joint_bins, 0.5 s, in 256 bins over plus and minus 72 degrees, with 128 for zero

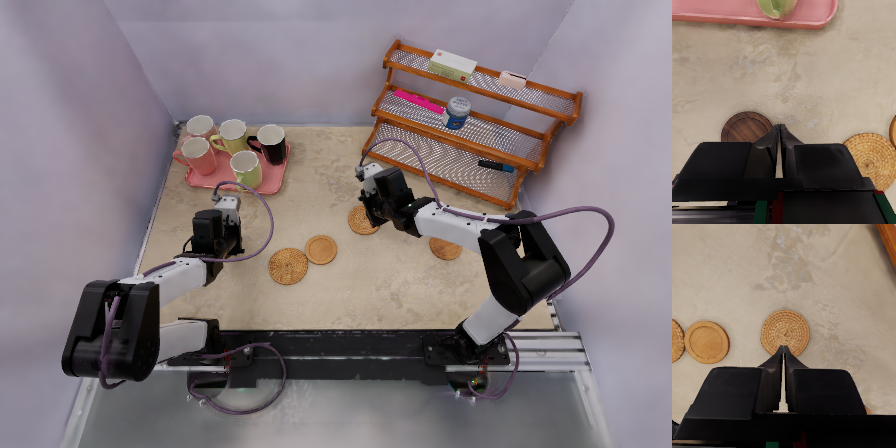R joints 32 97 53 -2 0 0, 355 -86 64, 59 36 -72, 52 -85 0, 0. L joints -4 74 19 14 0 0, 297 284 26, 75 -5 -66, -7 -100 0, 0. Camera -109 11 851, 48 -1 -88, 0 -100 0

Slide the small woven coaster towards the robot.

128 128 128 128 128 128 0 126 115 136 107 128 128 0
